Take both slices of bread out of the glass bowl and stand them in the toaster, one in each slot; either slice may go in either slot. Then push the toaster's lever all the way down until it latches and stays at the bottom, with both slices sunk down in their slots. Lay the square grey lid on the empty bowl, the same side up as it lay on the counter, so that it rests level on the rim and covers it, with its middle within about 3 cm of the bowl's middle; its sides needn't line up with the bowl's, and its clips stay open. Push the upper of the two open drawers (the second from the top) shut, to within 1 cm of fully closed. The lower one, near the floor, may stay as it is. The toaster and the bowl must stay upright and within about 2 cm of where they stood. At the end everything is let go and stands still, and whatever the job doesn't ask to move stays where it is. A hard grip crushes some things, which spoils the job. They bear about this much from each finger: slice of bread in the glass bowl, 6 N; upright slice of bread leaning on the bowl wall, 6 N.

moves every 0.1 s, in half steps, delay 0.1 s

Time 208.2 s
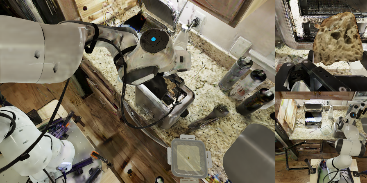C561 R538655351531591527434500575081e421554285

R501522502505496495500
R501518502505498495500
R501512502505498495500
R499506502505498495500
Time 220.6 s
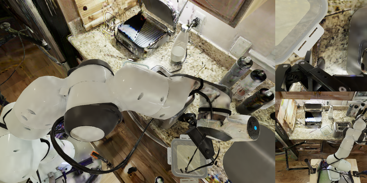C561 R562704309470592526440461570088e473591296

R513532519511498493500
R513528519511498493500
R513528519509498494500
R513528519509498494500
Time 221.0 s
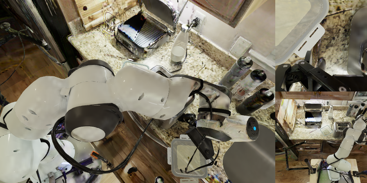C561 R563705309471592527440461569088e474592296

R509526518507500496500
R506520513506500498500
R503510510
R502502506
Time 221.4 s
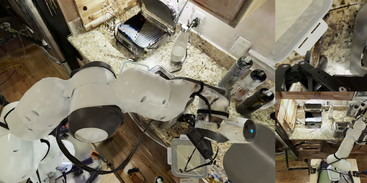C561 R564708311473591530439459568088e475593295

R500502506
R500502506
R502502506
R502506506
R500510506
R502510506
R500510506
R502510506
R502510506
R502510506
R502510506
R502510506
R502510506
R509486495
R517462487
R514436467492498494500
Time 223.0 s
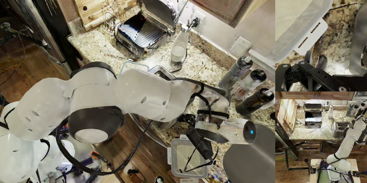C561 R564707311473591530439459568088e474592295

R507414450487498489500
R478410433474498482469
R452412424466498474469
R443430443471500479471
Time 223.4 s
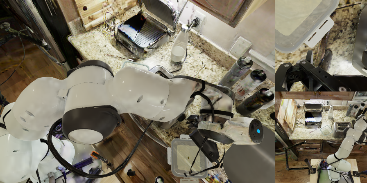C561 R568700303482595523435470570075e470587295

R422436449469500477481
R412440443464502474490
R405440432459502470500
R399436432460502467500
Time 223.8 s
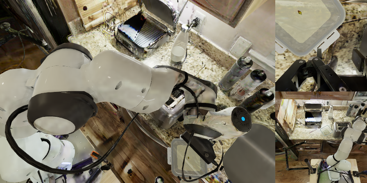C561 R561693295497600503431496572056e456572296

R395432433462502465500
R393432434463502464500
R394432436465502464500
R396434439467502463500
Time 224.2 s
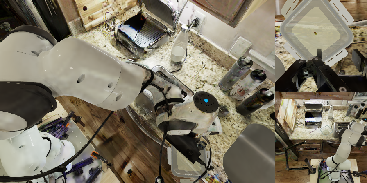C561 R551687285513598483431521570056e443563292

R404442443469502461500
R409448446471500460500
R420466451472500458500
R433478452472500458500
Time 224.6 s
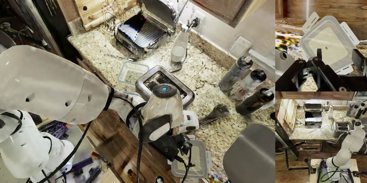C561 R539682277533587463436549560056e429556283

R449500456472500456500
R464516458469500454500
R479532462469500454500
R493540460465500454500
